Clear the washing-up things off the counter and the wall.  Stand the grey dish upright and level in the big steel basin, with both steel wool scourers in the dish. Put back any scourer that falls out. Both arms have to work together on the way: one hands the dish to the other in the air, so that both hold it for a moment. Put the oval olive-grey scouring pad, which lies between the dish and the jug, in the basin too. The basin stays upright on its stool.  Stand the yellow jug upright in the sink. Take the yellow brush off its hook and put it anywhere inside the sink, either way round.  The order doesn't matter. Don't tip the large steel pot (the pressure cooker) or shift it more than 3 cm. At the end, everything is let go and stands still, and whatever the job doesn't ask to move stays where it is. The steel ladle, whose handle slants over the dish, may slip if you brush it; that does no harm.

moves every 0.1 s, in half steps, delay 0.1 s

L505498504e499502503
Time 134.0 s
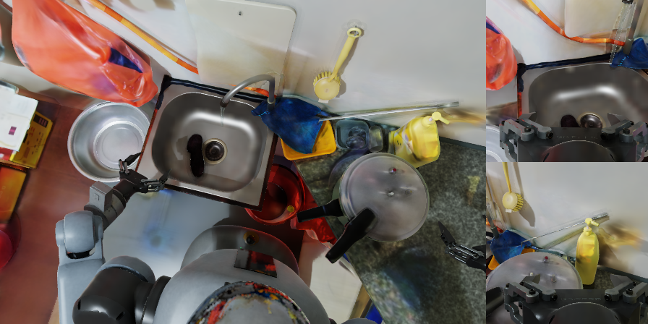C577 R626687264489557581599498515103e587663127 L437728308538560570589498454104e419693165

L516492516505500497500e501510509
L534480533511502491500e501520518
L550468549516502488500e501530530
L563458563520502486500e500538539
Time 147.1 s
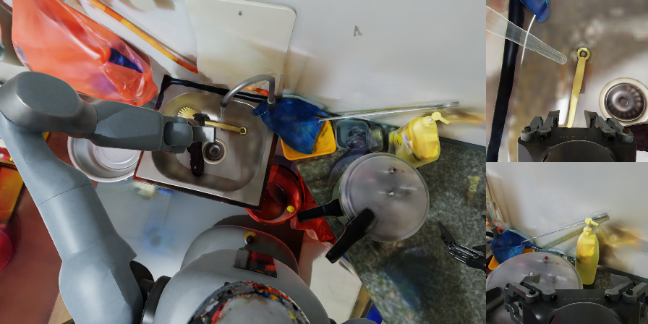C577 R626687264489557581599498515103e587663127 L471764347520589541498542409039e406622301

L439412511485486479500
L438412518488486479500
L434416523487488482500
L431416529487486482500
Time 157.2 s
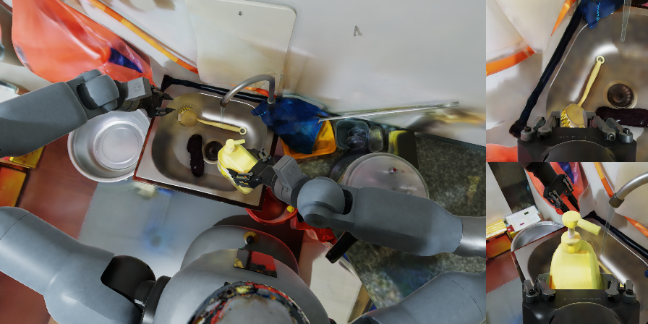C577 R494712303440567544568513572072e626645244 L447733352537588528522521405033e380610272

hold
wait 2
R497510506498502501490e495502508
R491534524498508501490e481510530
R484568547496518500490e458520559
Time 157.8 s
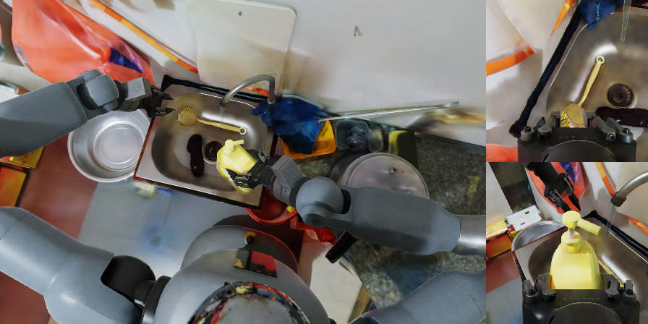C577 R493714303440567544568514572072e624646247 L447733352537588528522521405033e380610272

R478604562494526497490e434530585
R479632566493530492490e413538596
R485648560496534486490e395544597
R492650553501534483490e381546589
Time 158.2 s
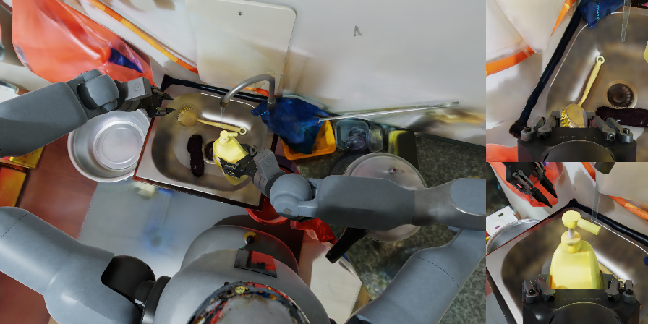C577 R488736316452570553581514557072e610652263 L447733352537588528522521405033e380610272

R496638544505532481490e375544576
R504616537508530482490e378538561
R502586531511526484490e391530544
R502558522511518487490e412524529
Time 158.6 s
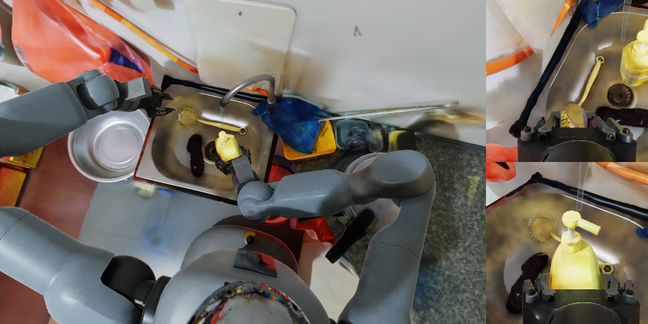C577 R487761324474572565593501537072e586661278 L447733352537588528522521405033e380610272

R502534515507510491490e448512514
R506512510502506496490e481504504
R507502508
R505500504
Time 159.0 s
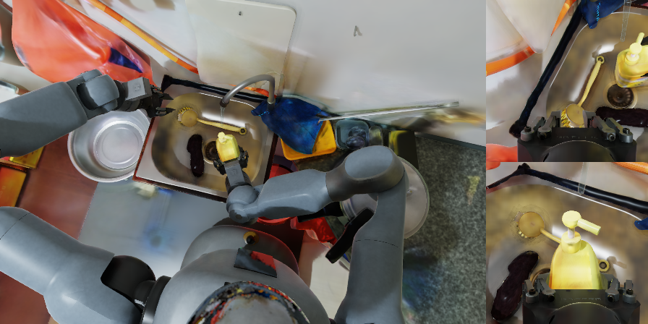C577 R487768326481570568595496530072e575664281 L447733352537588528522521405033e380610272

R503500505
R503498505
R503498505
R502498503
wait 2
R501498502500500500524
R501498502500500500524
R503500498500500500518
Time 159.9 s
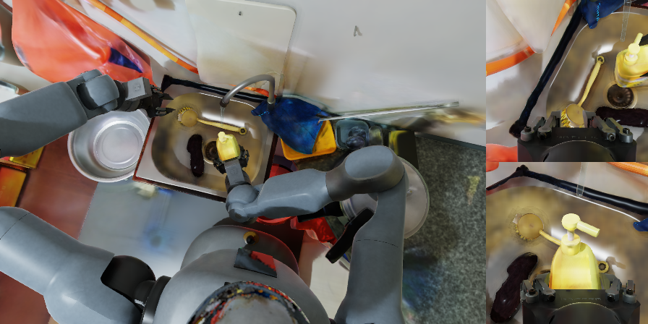C577 R487767327482570569595496530082e575664281 L447733352537588528522521405033e380610272

R505504492500500500505
R508492486
R507480480e503478505
R511450472496498498500e516454507
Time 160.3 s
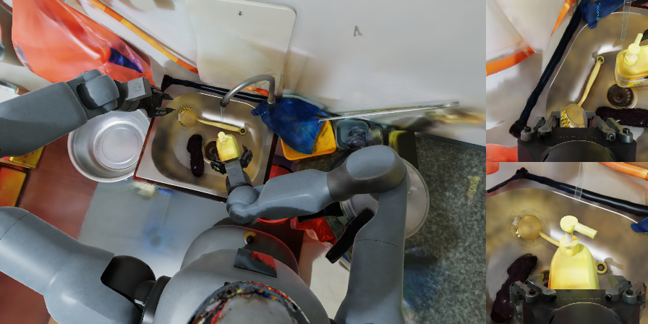C577 R487765326482569570596496529094e576662282 L447733352537588528522521405033e380610272

R515428466495496496500
R516414472488492495500
R519416477480490493500
R522406498483492494500
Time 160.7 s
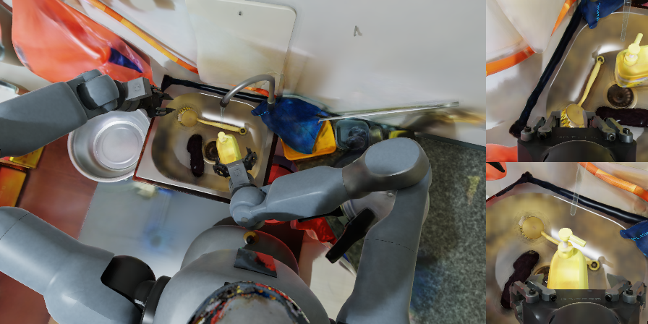C577 R491751320482575563594494533094e582650282 L447733352537588528522521405033e380610272

R523408503483490494500
R519424509487492494460
R518438515491494496460e537466480
R508472505494496497460e524494486
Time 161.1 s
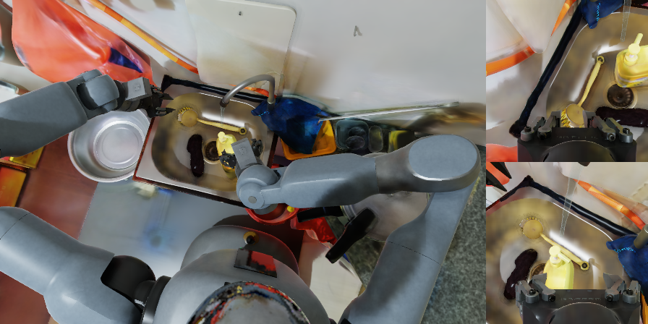C577 R496735321483583553592494539075e590634279 L447733352537588528522521405033e380610272

R504492502498500501460
R499504494498500501467
R500504496498500501479
R501502497499500498492
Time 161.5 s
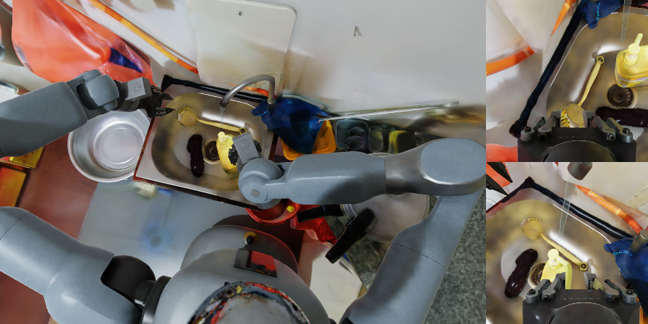C577 R496732321483584552592494540024e593633278 L447733352537588528522521405033e380610272

R501502497
hold
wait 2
R548516514496506493500e514490492
R670546544482524478500e548462467
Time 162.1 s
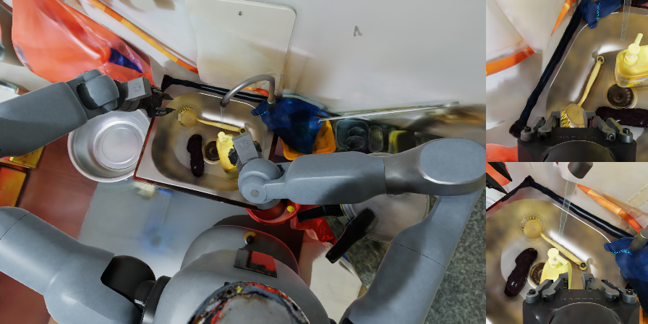C577 R498733321484585551592494540020e594632277 L447733352537588528522521405033e380610272

R808562564471548466500e582434435
R716530551485536479500e556454453
R723514524482540485500e554454445
R756514488471548490500e562446428
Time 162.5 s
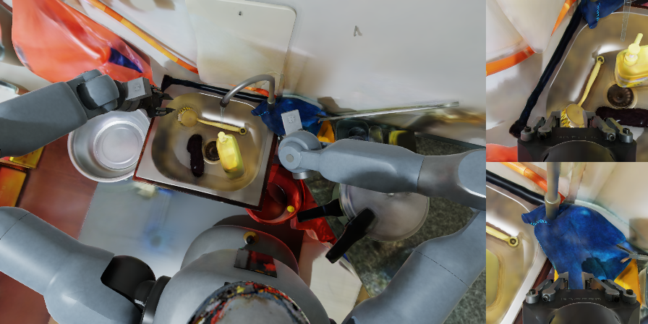C577 R542743328509593536597483519020e605624268 L447733352537588528522521405033e380610272

R735498500483546491500e557458431
R589492501496518498500e520482472
R517496501
hold
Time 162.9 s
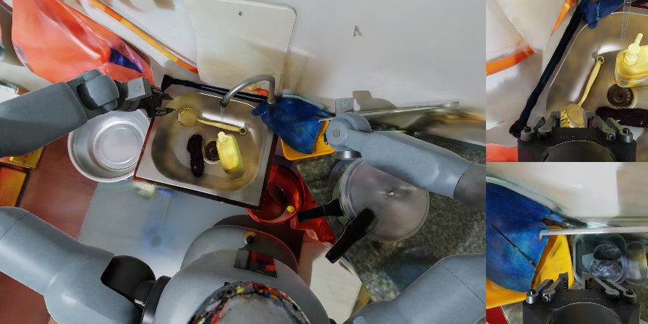C577 R576744327520595522598480499020e613618259 L447733352537588528522521405033e380610272

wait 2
R508524509e496514509
R519576521e489546525
R525594518e489556528
R518554503e495532515
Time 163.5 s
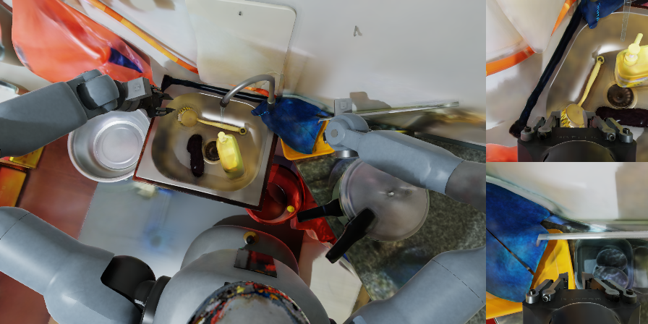C577 R578753330519595523598480499020e612621261 L447733352537588528522521405033e380610272

R508510505
R500500504
hold
hold
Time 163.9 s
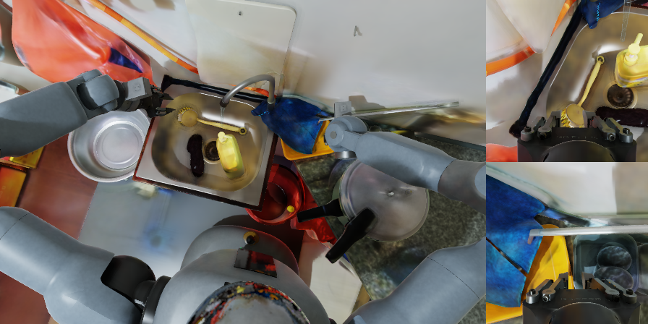C577 R579757330520595522598480499020e612625263 L447733352537588528522521405033e380610272

hold
R500500500500500500480
R500500500500500500480
R500500500500500500489
hold
